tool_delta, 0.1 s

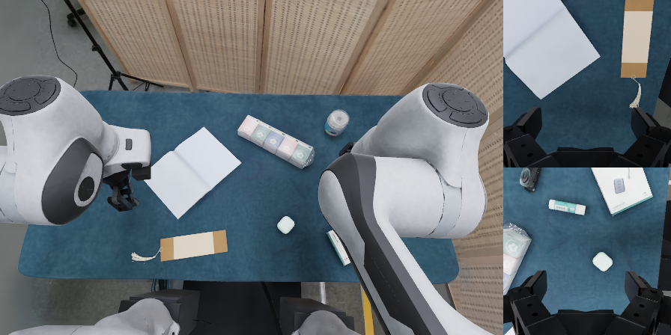R 215 554 182, -3 100 3, -4 3 -100, 75. L -258 572 193, -3 100 1, 14 1 -99, 85. Camera 858, 2 92 38, 100 -2 0

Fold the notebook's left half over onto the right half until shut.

R429451548498490490482 L487493595496485458494
